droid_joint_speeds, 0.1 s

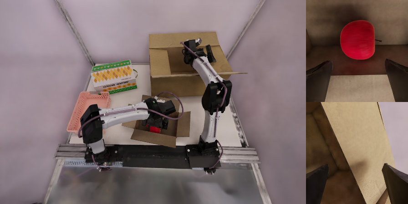R joints 10 119 112 -39 59 -13, 501 -369 249, 50 -78 -37, -33 -56 76, 86. L joints -70 104 85 -61 -10 -55, 133 -20 108, 25 -5 -97, -21 -98 -1, 86. Camera -128 -5 838, 50 -1 -87, -2 -100 -1

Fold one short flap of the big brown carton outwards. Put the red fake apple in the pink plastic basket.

[-0.15, -0.10, -0.17, 0.25, -0.09, -0.21, 0.00, 0.02, 0.11, -0.01, 0.01, -0.03, -0.36, 0.00]
